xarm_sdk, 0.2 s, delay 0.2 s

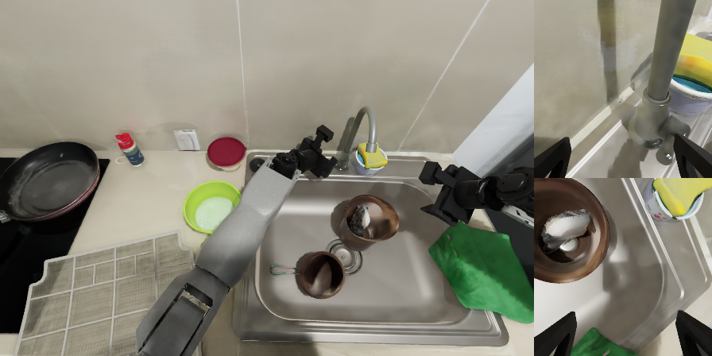R 496 -345 171, 50 15 -85, 79 -49 37, 76. L 705 -137 81, 58 -71 -40, -77 -64 1, 77. Base. Head 0 54. Camera 160 60 712, 58 -1 -81, 0 -100 1
right.set_servo_cartesian([496.2, -345.1, 170.9, 156.4, -21.2, 66.9])
right.set_gripper_position(714)
left.set_servo_cartesian([704.5, -136.6, 81.1, 178.8, -66.6, -49.4])
left.set_gripper_position(731)
base.move(0.0, 0.0, 0.0)
head.move(0.0, 54.1)

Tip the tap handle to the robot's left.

right.set_servo_cartesian([496.1, -345.2, 170.8, 156.3, -21.2, 66.9])
left.set_servo_cartesian([665.7, -91.5, 113.7, 179.3, -66.7, -49.6])
left.set_gripper_position(727)
head.move(0.0, 54.0)
